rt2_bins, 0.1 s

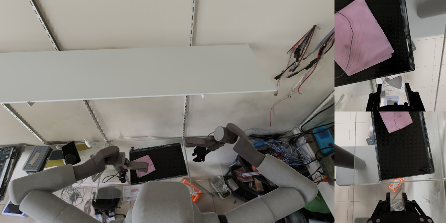R 343 -181 134, 1 43 -90, 100 -3 0, 25. L 306 210 24, 0 1 -100, -100 9 0, 51. Camera -56 -5 1047, 62 -4 -78, -6 -100 0

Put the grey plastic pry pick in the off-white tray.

0 128 128 128 128 128 128 161 128 128 128 128 127 127 68
